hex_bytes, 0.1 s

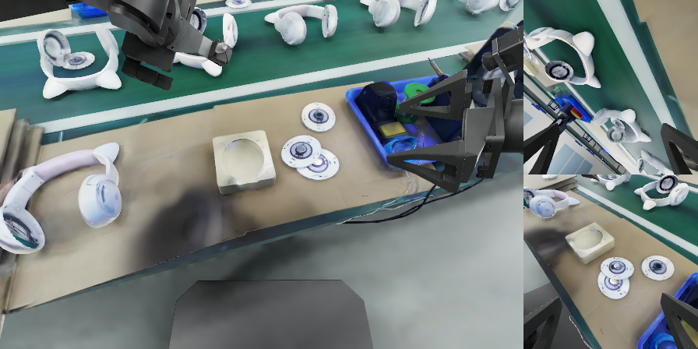R 192 244 209, -78 50 37, 43 0 90, 99. L -164 243 391, -22 76 61, -32 53 -78, 99. Base. Camera 397, 0 87 50, 100 0 0

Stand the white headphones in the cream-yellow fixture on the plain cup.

80080080080080080002380080080080080080001D83C8117F8
